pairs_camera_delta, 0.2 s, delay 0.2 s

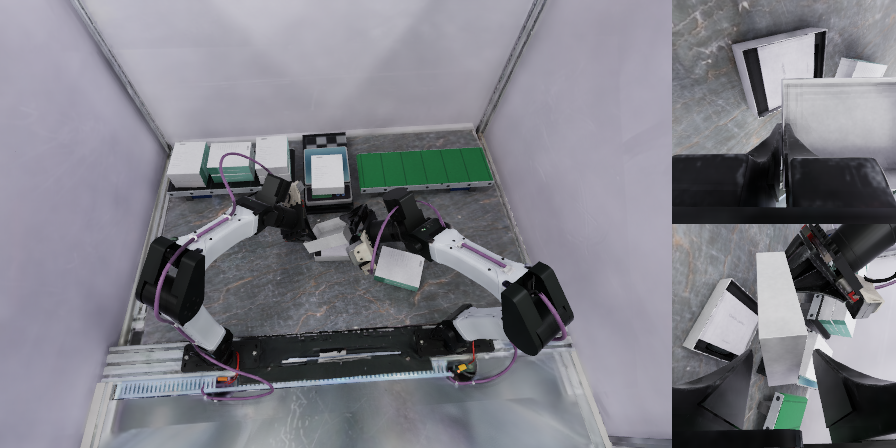R 30 14 915, -86 14 50, -39 -81 -44, 62. L -66 37 980, 57 16 81, 82 -25 -52, 2. Camera 968, -2 -50 -87

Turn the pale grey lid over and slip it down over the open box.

R: position x=+0 y=-1 z=+5 rotation rx=-0.9 ry=+0.3 rz=+0.4 grip=-12 | L: position x=+0 y=+0 z=+0 grip=-2
